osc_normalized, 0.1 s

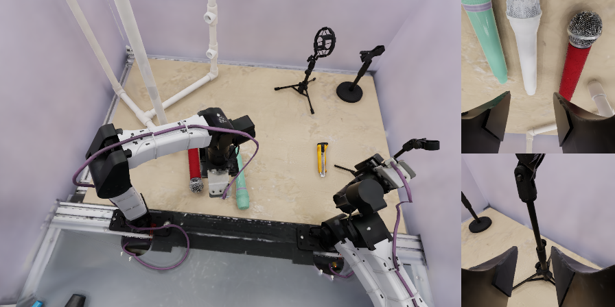R 175 -400 228, 66 -75 3, -74 -65 -13, 46. L 196 71 125, -2 1 -100, -21 98 2, 56. Camera -161 10 869, 46 3 -89, 9 -100 2

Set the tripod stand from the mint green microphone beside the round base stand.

[0.000, 0.000, 0.000, 0.000, 0.000, 0.000, -0.03, 0.000, 0.000, 0.000, 0.000, 0.000, 0.000, -0.24]
